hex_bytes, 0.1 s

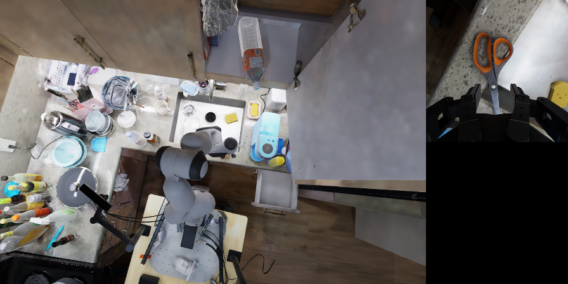R 117 1450 203, 7 100 5, -40 -2 92, 43. Camera 1532, 0 99 17, 100 0 0

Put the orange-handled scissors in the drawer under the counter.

7FC7F98477FD7F98007EB
